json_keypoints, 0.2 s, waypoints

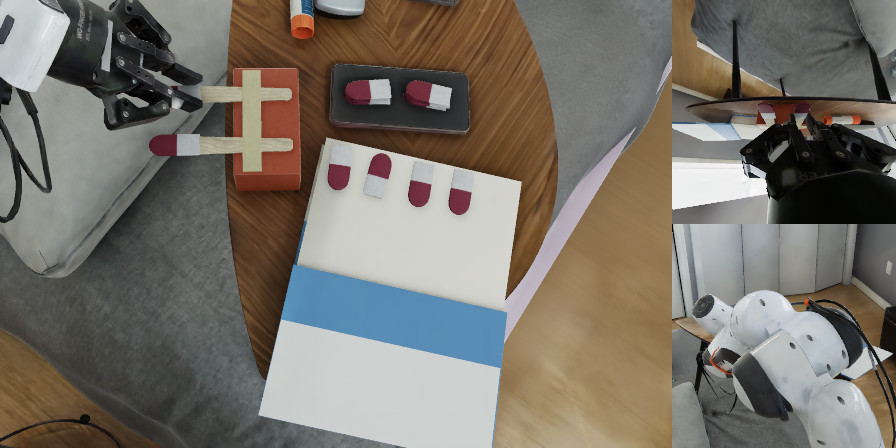R 587 -311 46, 10 -62 -78, 99 15 1, 25. Camera 299 -480 629, 27 0 -96, 10 -99 3
{"arm": {"points": [574.9, -237.0, 139.3, 564.6, -314.7, 45.7, 608.9, -308.0, 46.0]}}

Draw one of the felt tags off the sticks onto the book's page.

{"arm": {"points": [572.6, -219.9, 140.3, 574.6, -295.7, 46.7, 594.4, -292.8, 46.9]}}
